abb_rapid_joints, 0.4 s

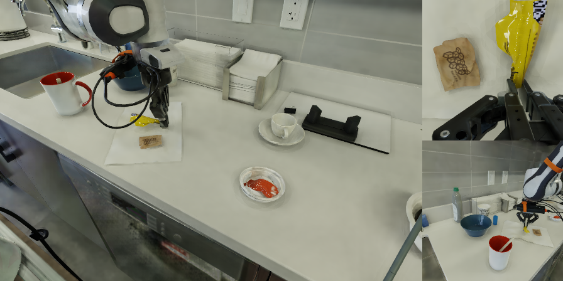R joints 42 14 -43 -142 11 150 51, 467 -35 22, -4 -6 -100, 86 50 -7, 11. Camera 66 -427 399, 67 40 -63, 51 -86 0
MoveAbsJ [42.1,14.0,-43.2,-141.6,10.9,149.5,50.9], vmax, fine, tool0;
g_MoveTo 11.4;

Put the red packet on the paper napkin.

MoveAbsJ [40.0,15.2,-41.2,-140.5,14.0,150.7,47.2], vmax, fine, tool0;
g_MoveTo 27.7;
